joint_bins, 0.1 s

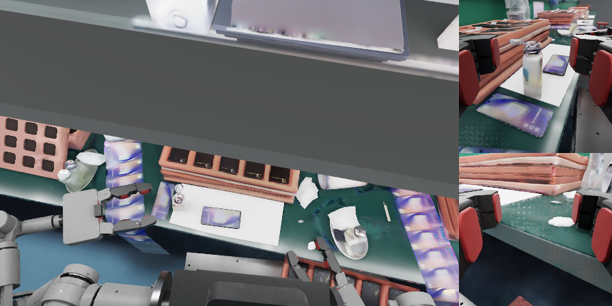R joints 60 -47 -139 -73 35 -68 -12, 216 -247 22, 88 48 -5, 48 -88 -1, 106. L joints -60 -46 56 -87 -132 97 98, 306 353 146, 32 -94 -13, -95 -31 -6, 106. Camera 79 54 1171, 41 2 -91, 9 -100 2

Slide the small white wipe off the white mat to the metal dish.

128 127 128 129 128 127 128 255 128 128 128 128 128 128 128 254
